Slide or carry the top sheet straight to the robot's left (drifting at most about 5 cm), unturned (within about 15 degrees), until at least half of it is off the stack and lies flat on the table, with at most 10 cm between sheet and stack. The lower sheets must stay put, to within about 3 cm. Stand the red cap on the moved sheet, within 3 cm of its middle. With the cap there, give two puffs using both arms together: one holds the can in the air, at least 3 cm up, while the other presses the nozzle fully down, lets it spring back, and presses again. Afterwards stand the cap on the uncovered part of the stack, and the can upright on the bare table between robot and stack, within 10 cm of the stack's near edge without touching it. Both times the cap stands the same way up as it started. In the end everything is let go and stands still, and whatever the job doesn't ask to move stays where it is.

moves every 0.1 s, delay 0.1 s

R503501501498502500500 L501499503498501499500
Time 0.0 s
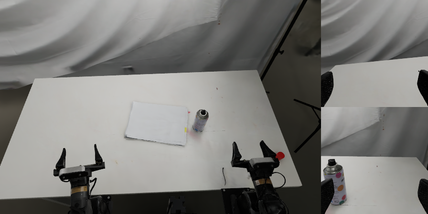C558 R584680323496511599600500504100 L425674317479500598596518520100

R506502503497504500500 L503497505496502498500
R511504505494506500500 L505494510492504496500
R515504506492509500500 L507492514489505494500
R521503508490512500500 L510493522484506492493
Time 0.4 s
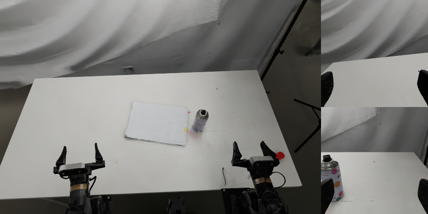C558 R586683324500517599600500500100 L425673319481507598597517517100

R526503509489514501500 L512494527482507491493
R529505509488515501500 L515497533480507491492
R531506509488515502500 L517500536479507491495
R532507509488515503500 L518505538479506492495
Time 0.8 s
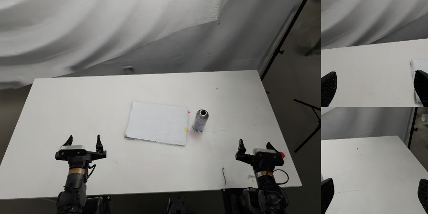C558 R594686326515532594599500484100 L429671328490529595599512506090

R534508508488516503500 L519508539480506493500
R523502506493511502500 L513507526487503496500
R524504505493511503500 L513510525488503498500
R529507504491512503500 L515513528486503497500
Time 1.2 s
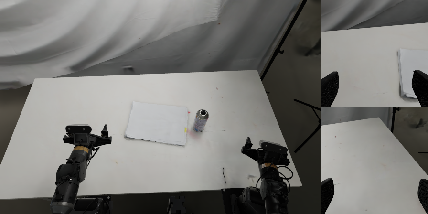C558 R603691328527546585595500469100 L434673339499548588600505499086

R523504504493510502500 L512510522489503498500
R525506503493510502500 L514512523489503498493
R530510502491512504500 L517517526487503498493
R524507501494509503500 L514512520490502498500
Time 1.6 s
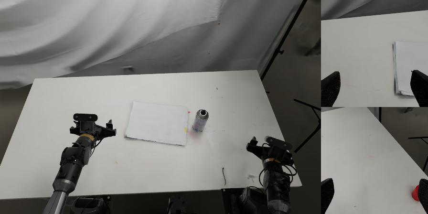C558 R611695328535556575590500457100 L438678347502559581600503494082

R525508500494510503500 L514516520489502498500
R529512498493511504500 L517520522488502499500
R534517496491513506500 L520525526487503500495
R535518495491514506500 L522528526486502499495
